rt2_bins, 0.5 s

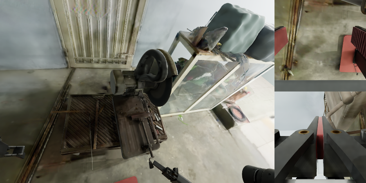R 200 -216 96, 74 67 -7, -4 -5 -100, 0. L 374 469 178, 0 1 -100, 2 -100 -1, 86. Camera 185 111 864, 56 -35 -75, -26 -93 25

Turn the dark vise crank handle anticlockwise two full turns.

0 127 145 121 128 128 128 255 128 128 128 128 128 128 0
